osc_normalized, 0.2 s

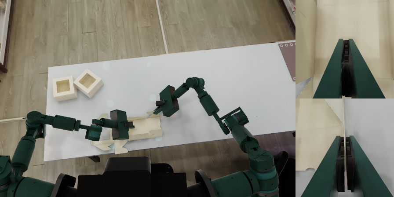R 429 -103 58, -23 57 -79, 97 9 -23, 3. L 342 38 55, 15 -49 -86, -99 -11 -11, 0. Camera -43 -43 1385, 39 -1 -92, -2 -100 0

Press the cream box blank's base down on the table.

[0.000, 0.000, 0.000, 0.000, 0.000, 0.000, 0.99, -0.016, 0.032, -0.020, -0.001, 0.032, -0.006, 1.00]
